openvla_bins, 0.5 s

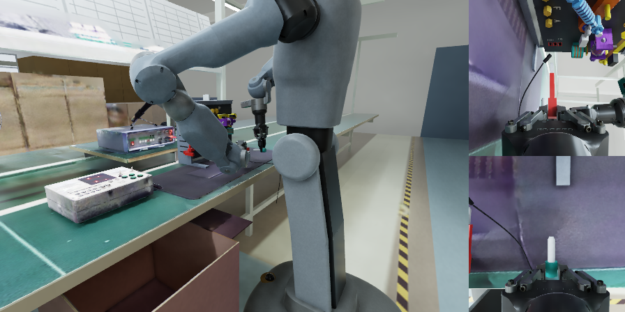R 136 -31 1192, 10 98 15, 58 -18 80, 19. L 50 -31 1091, 23 -13 96, -1 -99 -13, 14. Camera 309, 0 -97 -24

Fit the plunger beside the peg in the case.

122 126 133 129 94 166 0 113 116 181 140 111 123 0
